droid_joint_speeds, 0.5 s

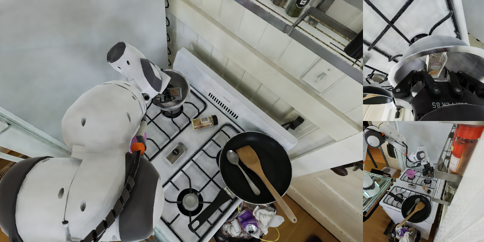R joints 40 32 0 -106 -40 140 109, 560 382 70, 38 -22 -90, 61 79 7, 42. Camera 258 48 879, 28 25 -93, 70 -72 1

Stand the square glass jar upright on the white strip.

[-0.01, -0.11, 0.02, -0.01, 0.05, -0.10, -0.07, 0.98]
